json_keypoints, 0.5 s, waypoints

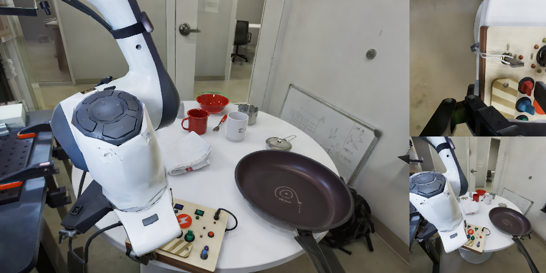R 392 -292 39, 18 20 -96, 64 72 27, 65. Camera 322 -597 474, 40 76 -51, 90 -42 7
{"arm": {"points": [369.7, -316.9, 154.9, 364.4, -322.9, 27.8, 418.9, -262.0, 51.1]}}

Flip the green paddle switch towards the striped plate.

{"arm": {"points": [397.9, -341.5, 162.8, 387.6, -352.5, 33.7, 451.9, -280.9, 61.3]}}
